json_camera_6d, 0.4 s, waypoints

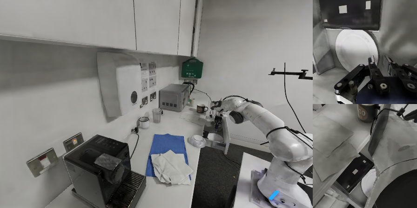R 674 303 1321, -22 97 -2, 44 12 89, 27. Camera 606, 0 -93 -36
{"arm": {"position": [0.674, 0.303, 1.321], "rotation": [-0.872, -0.189, 0.451, 0.435, 0.120, 0.892], "gripper": 0.027}}

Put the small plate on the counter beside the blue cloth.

{"arm": {"position": [0.680, 0.306, 1.327], "rotation": [-0.880, -0.170, 0.443, 0.429, 0.111, 0.896], "gripper": 0.027}}
